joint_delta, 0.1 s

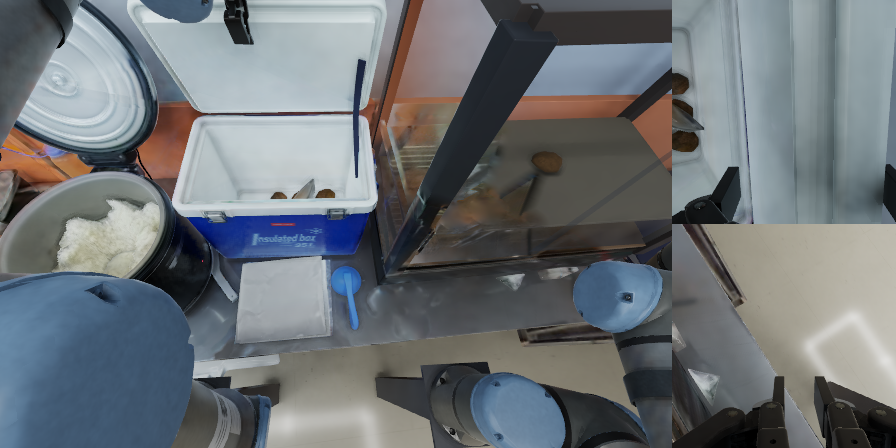R joints -105 -52 -135 -89 71 105, 140 -570 384, -17 -30 -94, -87 50 0, 22. L joints -94 -101 -72 -65 92 -94, 687 131 640, 52 0 -85, 85 0 52, 88. Camera 71 -1 942, 47 -5 -88, -5 -100 3

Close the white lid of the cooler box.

R500500500500500500501 L498529455528501499499
